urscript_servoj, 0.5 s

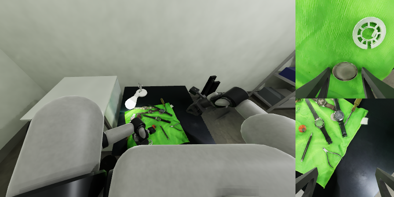R joints 14 60 15 -148 29 71 -35, 444 -223 210, 39 34 -86, 67 -74 1, 89. L joints -11 42 -58 -116 33 77 12, 292 108 12, 0 0 -100, -82 -57 0, 48. Torso joints 616. Base. Camera 63 62 678, 70 0 -71, -1 -100 0
servoj([0.2424, 1.0481, 0.2699, -2.5764, 0.5044, 1.2468, -0.6152]) # right
rq_move(3) # right
servoj([-0.1932, 0.7392, -1.0135, -2.0201, 0.5845, 1.3472, 0.2026]) # left
rq_move(119) # left
set_torso([0.616])
set_base([0.000, 0.000, 0.0000])

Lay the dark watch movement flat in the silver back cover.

servoj([-0.1714, 0.6007, -0.8618, -2.0294, 0.6892, 1.5407, 0.2975]) # left
rq_move(118) # left
set_base([0.000, 0.000, -0.0002])
